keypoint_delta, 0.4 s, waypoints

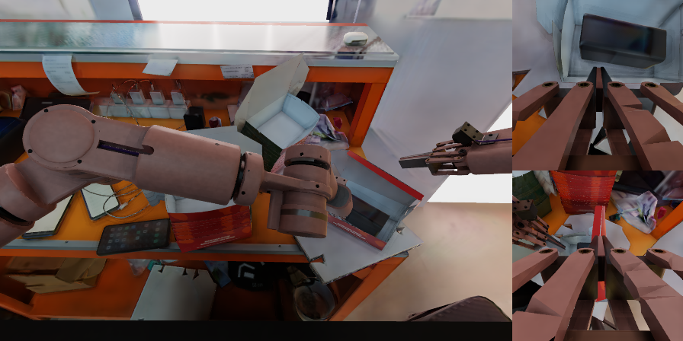R 308 344 355, -48 69 54, 68 -9 73, 0. L 189 489 332, 39 86 34, 80 -12 -59, 0. Base. Head 0 46. Camera 575, 0 72 69, 100 0 0

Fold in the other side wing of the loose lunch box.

R399479638566557443562556447 L500500500500500500500500500 B500500500 E500499
